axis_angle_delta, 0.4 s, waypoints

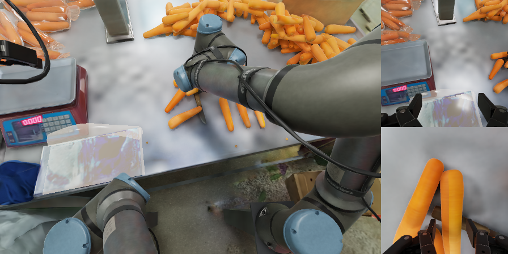R 573 -43 41, -6 9 -99, -80 -61 -1, 52. L 373 364 431, 47 1 -88, 0 -100 -1, 87. Camera 76 1 752, 39 -1 -92, -3 -100 0

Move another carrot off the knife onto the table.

right position: -0.1 0.0 -0.6; rotation: 0.05 1.00 0.01 0.6; gripper: 1.2
left gripper: 8.7
